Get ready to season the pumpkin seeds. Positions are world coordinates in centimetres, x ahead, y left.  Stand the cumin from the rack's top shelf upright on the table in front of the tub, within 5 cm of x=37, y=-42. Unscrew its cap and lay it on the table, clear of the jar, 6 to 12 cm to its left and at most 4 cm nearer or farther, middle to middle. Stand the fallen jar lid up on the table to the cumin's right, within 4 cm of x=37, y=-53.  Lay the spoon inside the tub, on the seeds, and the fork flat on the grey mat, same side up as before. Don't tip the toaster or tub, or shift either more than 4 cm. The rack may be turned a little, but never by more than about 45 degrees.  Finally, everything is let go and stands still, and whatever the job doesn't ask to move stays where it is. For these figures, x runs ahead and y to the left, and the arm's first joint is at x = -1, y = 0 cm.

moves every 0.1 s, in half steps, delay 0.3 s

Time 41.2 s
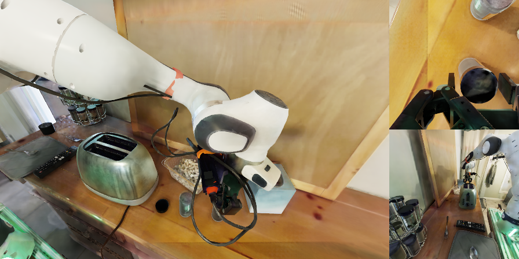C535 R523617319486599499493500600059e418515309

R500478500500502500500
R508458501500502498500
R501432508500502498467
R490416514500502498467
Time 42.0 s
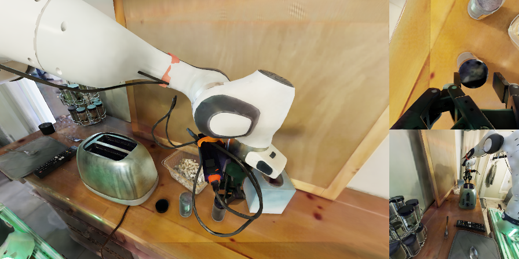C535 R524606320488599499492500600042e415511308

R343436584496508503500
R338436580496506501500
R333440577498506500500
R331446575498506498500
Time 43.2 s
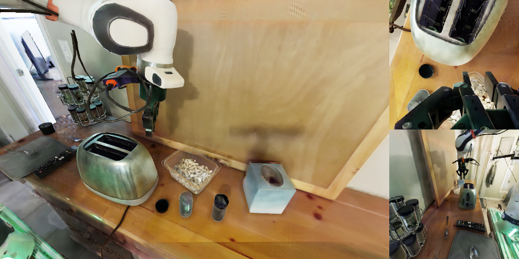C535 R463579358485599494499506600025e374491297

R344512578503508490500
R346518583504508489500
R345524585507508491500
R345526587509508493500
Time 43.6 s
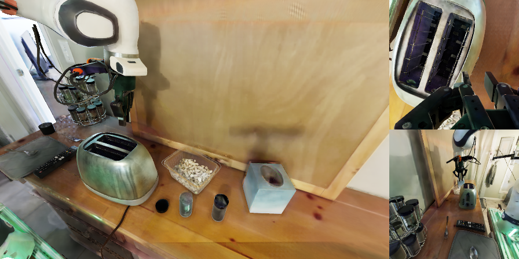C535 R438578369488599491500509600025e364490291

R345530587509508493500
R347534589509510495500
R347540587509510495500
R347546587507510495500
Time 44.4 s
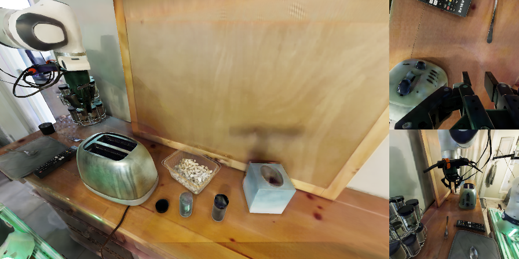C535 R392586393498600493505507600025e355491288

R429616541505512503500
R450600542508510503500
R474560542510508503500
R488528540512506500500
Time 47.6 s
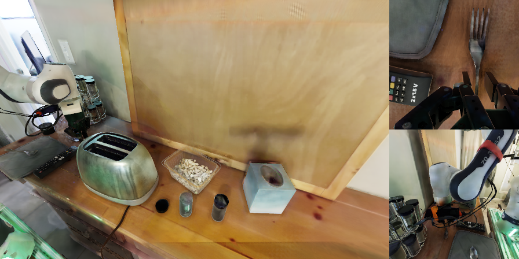C535 R368632407497600498514502599025e365494315

R511502494501498494500
R509502491
R509502491
R509502491
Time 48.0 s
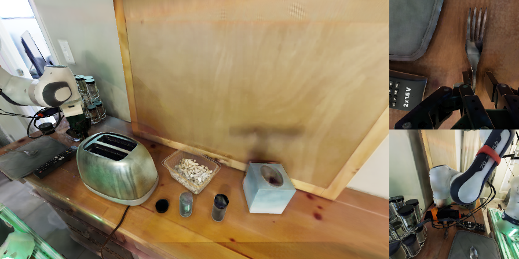C535 R368634408498600500513501599025e366494317

R507502491
R507502491
R505500493
R503498495
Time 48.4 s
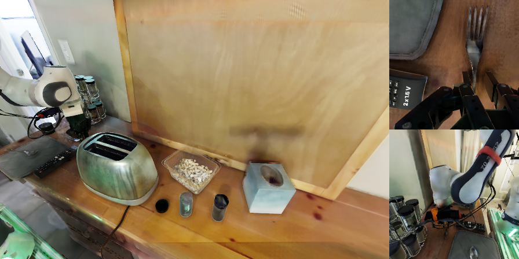C535 R368634408499600500513501599025e366494317

R504496497
R504496499
R502496500
R502496500
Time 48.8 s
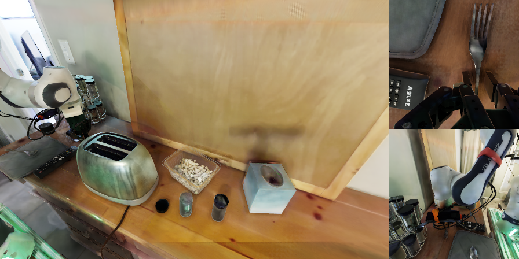C535 R369634407500600500512501599025e366494317

hold
hold
hold
hold
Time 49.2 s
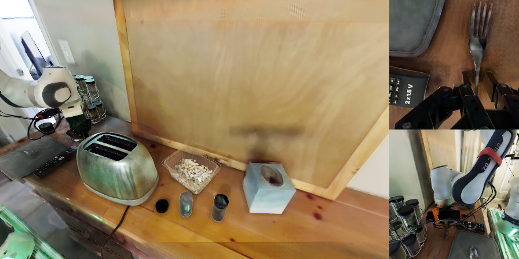C535 R369634407500600500513500599025e365494316

hold
R498500500500498500475
R498500500500498500475
R498500500500498500478
R498500500500498500488
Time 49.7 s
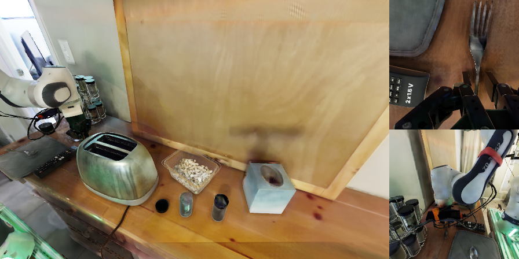C535 R369634407500600500513500599024e365494316

hold
hold
hold
hold
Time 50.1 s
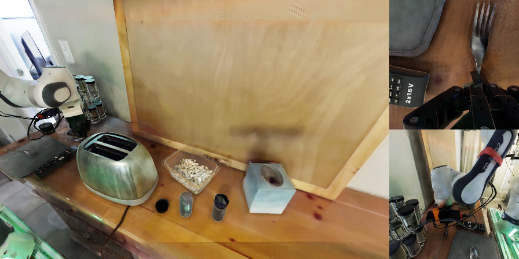C535 R369634407500600500513500599005e365494316

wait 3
R501476506502498500496
R504454512506498499496
R482440490505494495496
R458434464503492493496
R411446434503496492496
R378460415503502490496
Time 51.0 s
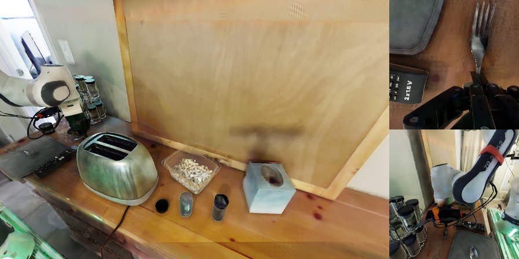C535 R369631408501600502511498599005e364493314

R355472424501522496496
R348478441501542504496
R369496447495546509496
R393516445490544512496
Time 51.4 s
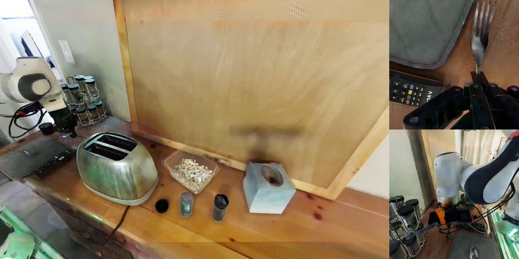C535 R357625402505600504507495600005e357491304

R432534453488534512496
R463546467487528510496
R482542485493518507496
R486538502497514507496
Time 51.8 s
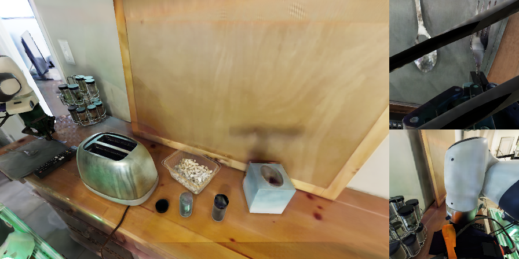C535 R337624394504600503524496597005e352491297

R487534508499510506496
R487530510499508504496
R492522511501506504496
R492514515502506502496
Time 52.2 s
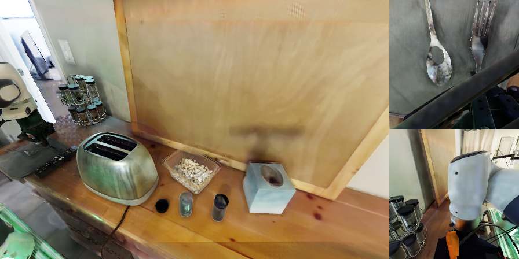C535 R335629391502600499530500595005e352491299

R494510515502506502496
R496506513502506502496
R496506511500506502496
R495506509500506502496
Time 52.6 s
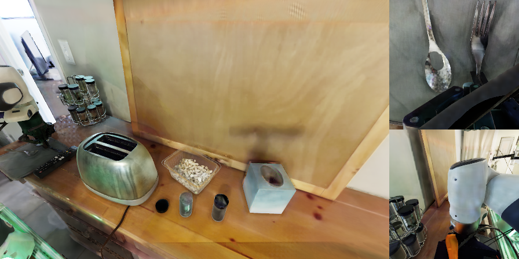C535 R334631391501600499530500595005e353491302

R495506509500506502496
R495506509500506502496
R497506507
R497504507
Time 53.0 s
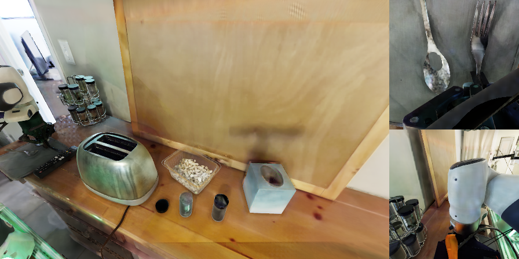C535 R334631391501600500530500595005e353491302

R497502507
R497500505
R497500505
hold
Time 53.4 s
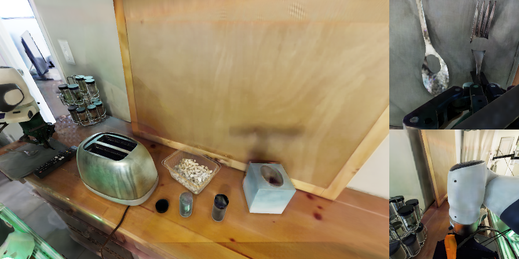C535 R334632392500600500532500595005e353491303

hold
hold
hold
hold
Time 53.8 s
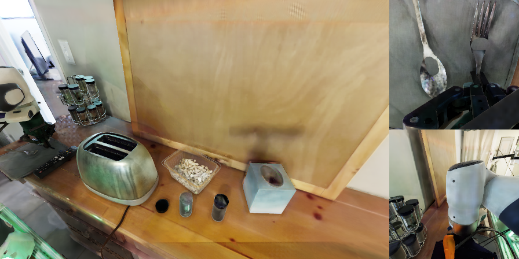C535 R334632392500600500533500594005e354492304

R502500498500500500514
R502500498500500500510
R502500498500500500509
hold
hold
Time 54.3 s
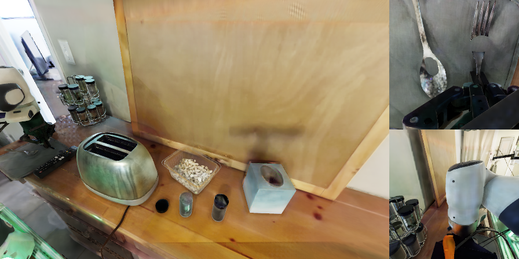C535 R334632393500600500533500595010e354492304

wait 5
R501478506504498497500
R502458512506496497500
R494432511506494497512
R484412504506492497512
R453406483502486498510
R422406463500480500500
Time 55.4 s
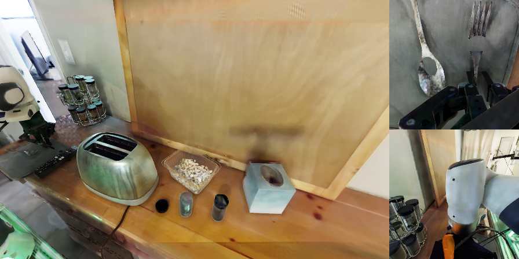C535 R334631393500600501533499595014e353491303

R401410448500474500500
R396416440498472500500
R413428442496476501500
R431440445494482503500
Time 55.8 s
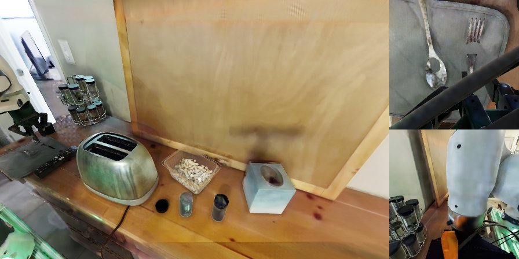C535 R328619393501600503528496596027e350491293

R457462458494488503500
R475478469493492505500
R487490478493494505500
R489494483493496505500
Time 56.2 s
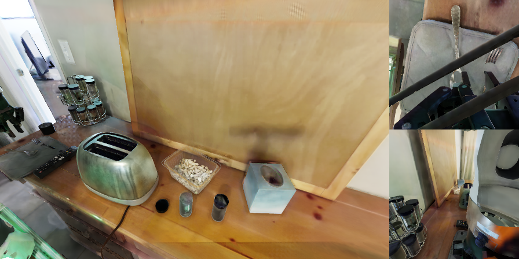C535 R316610386502600503519497598027e348492282

R490494487495496505500
R490494489497496505500
R491494491497496505500
R491494491497496505500
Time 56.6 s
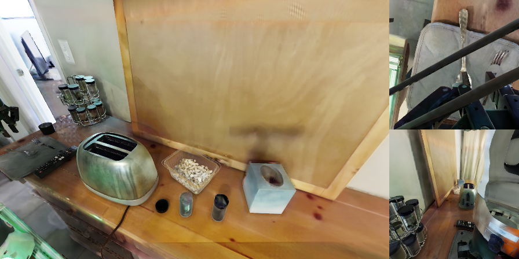C535 R315609384502600502518498598027e347492280

R493492491496496503500
R495492495
R497492496
R498494500
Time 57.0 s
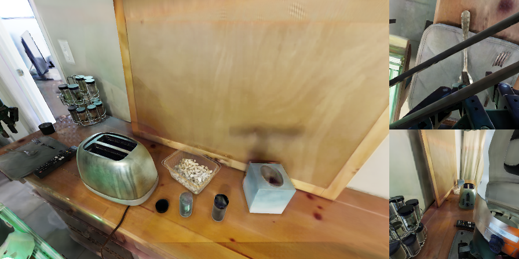C535 R314609383501600501517499599027e347492280

hold
hold
hold
hold
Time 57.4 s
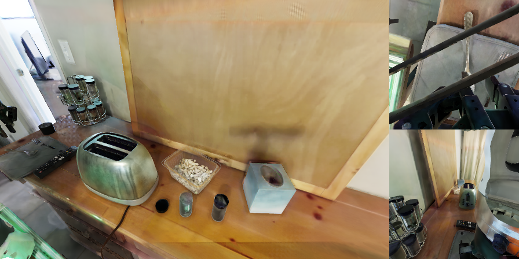C535 R313608383500600500516500599027e348492279

R501526492496500499500
R504552483494500499500
R503582479492500499500
R501606482494500499500
R499612494
R496608503502502500500
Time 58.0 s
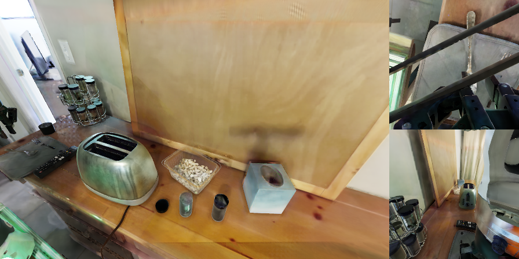C535 R314610381500600498516502599027e348492281

R500588514504504499500
R499572520506504499500
R499554520508504499500
R499544518508504499500
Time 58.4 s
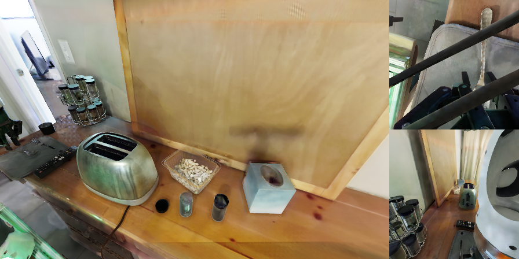C535 R314624379500600495515505599027e348491289

R498530516508502499500
R498520516508502497500
R500514514508502497500
R500510512508502497500
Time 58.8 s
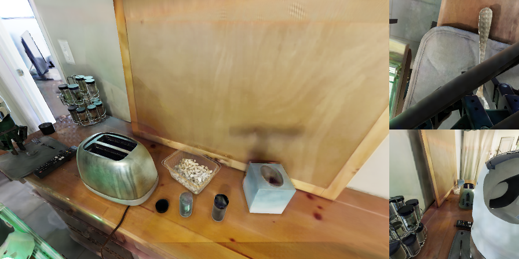C535 R313630380499600496515504599027e349491297

R499510510506502497500
R499510508506504497500
R499510508506504497500
R499510508506504499500
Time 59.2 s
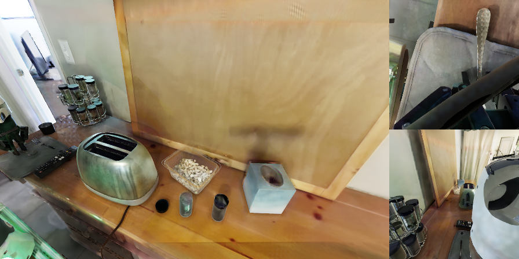C535 R313631381499600498514503599027e350491299

R501508506
R502508502
R502504500
hold
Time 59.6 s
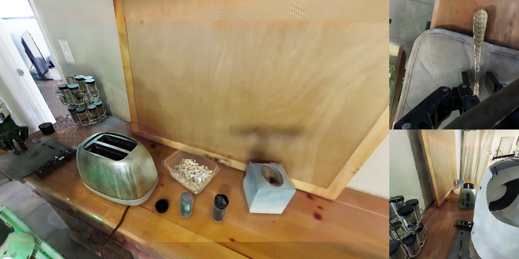C535 R313632382500600499515501599027e349491299

hold
hold
hold
R502500500500500500474
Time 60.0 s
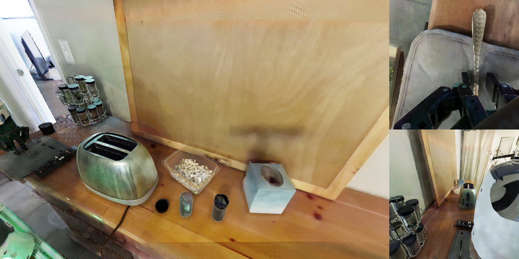C535 R313633382500600500516500599027e349492300

R502500500500500500474
R502500498500500498476
R502500498498500498486
R502500498498500498494
R502500498498500500495
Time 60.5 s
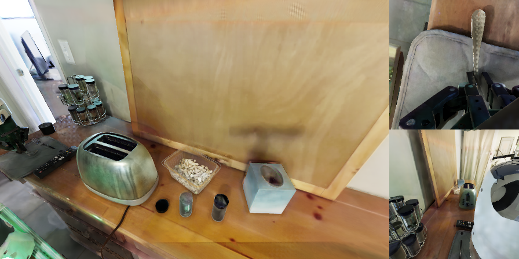C535 R313633383500600501516500599014e349492300

R502500498498500500495
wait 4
R501476506502498500495
R500452516506496499495
R511424519506496499495
R520402523506496501495
R533382521507496503495
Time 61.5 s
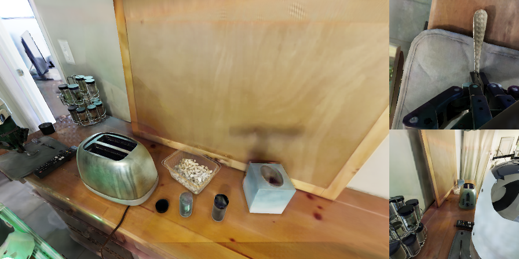C535 R313632383500600500516500599006e349492299

R543370518505498503495
R557354516505498505495
R567340514503498506495
R589348503501496508495
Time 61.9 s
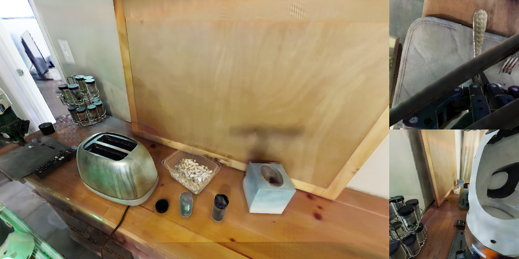C535 R318622386501600501517499599006e348491290

R606360493497496508495
R629386481497496507495
R642406477495496507495
R654426477497496505495
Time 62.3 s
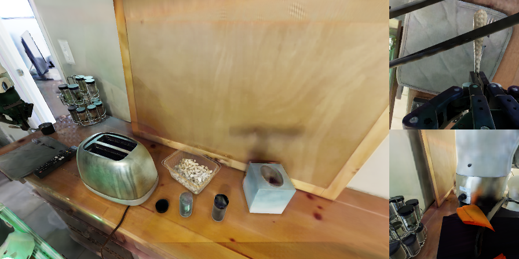C535 R331602387501600500518500598006e348493277

R659438479499496504495
R661448482
R663452482501496504495
R665458484
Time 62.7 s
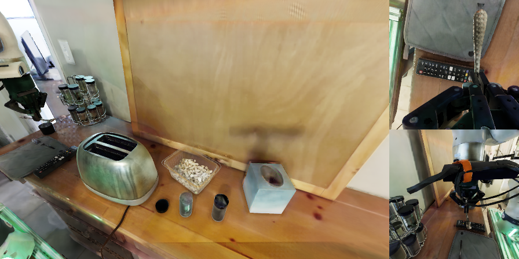C535 R353589384498600497520504598006e348495269

R668462485
R668468487501496504495
R671472491
R673478493
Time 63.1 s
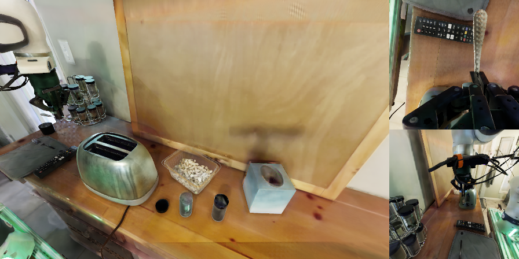C535 R379583380497600496521504598006e349495269

R677482494
R677488494
R681490496
R683496495
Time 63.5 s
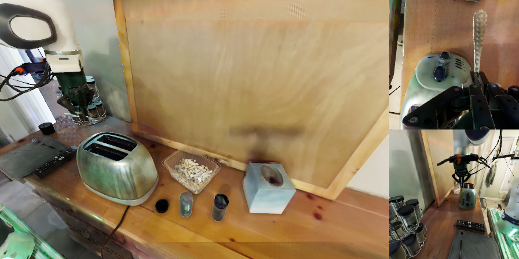C535 R405580375496600497522504597006e352493274

R685500495
R687508493500494500495
R689514492500494500495
R691526490502492498495
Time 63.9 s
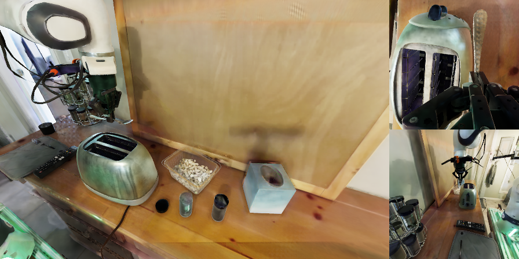C535 R428579372495600497522504597006e358491281

R690534488502490498495
R683552483502488498495
R677564480502488498495
R663578484504488497495
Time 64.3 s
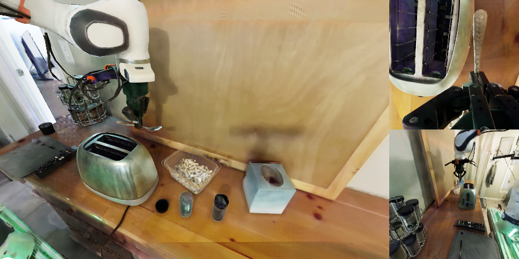C535 R457582366494600496522505597006e370491294

R656584487506488497495
R633582499508488497495
R616576505508490497495
R591574511508490497495
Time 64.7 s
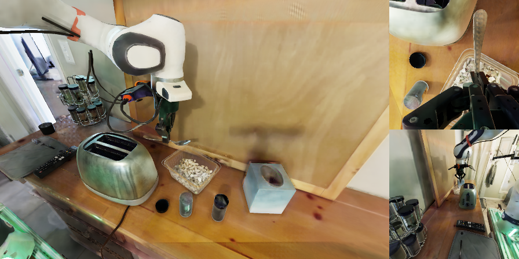C535 R478590359494600495519506598006e381493303

R573576514506492497495
R549580517506492497495
R533586519506494497495
R526572523505494495495
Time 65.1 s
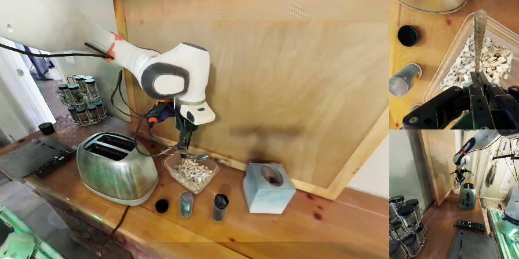C535 R494605355494600497517504599006e394499312

R524558525507496495495
R520542523507496493495
R515530522507496495495
R511524521507494495495
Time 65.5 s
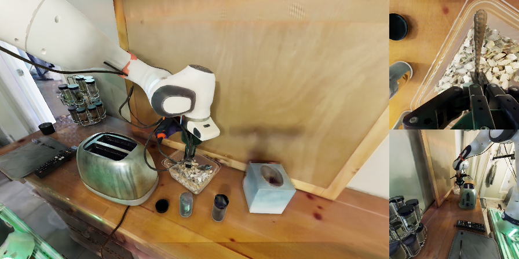C535 R498617355493600497516505599006e400503316

R509524519507494495495
R511518519507494495495
R511510517507496495495
R511504517507496495495
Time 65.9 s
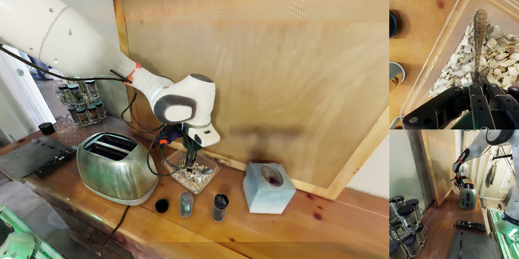C535 R500622356494600497516504599006e402505318

R509500517507496495495
R509498517507496495495
R507498517507496495495
R507500517507496495495
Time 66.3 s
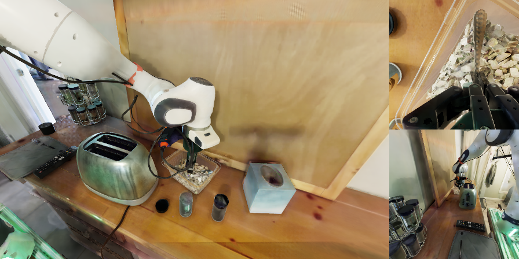C535 R500624356495600497516504599006e403506319

R504500514506496497495
R501500508
hold
hold
